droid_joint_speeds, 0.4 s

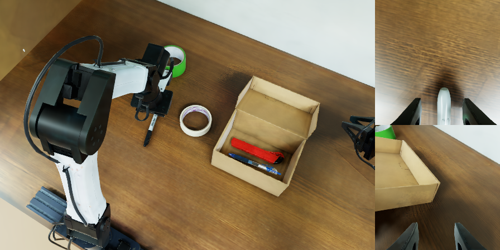R joints -7 133 93 -14 -62 -42, 535 -162 102, 38 85 -37, 88 -45 -14, 33. L joints 10 109 63 -30 -2 -4, 371 322 15, 23 6 -97, 26 -97 0, 36. Camera 1 10 811, 41 23 -88, 49 -87 0

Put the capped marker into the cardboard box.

[0.00, 0.00, 0.00, 0.00, 0.00, 0.00, 0.66, -0.02, -0.30, -0.40, 0.10, -0.01, -0.02, 0.64]
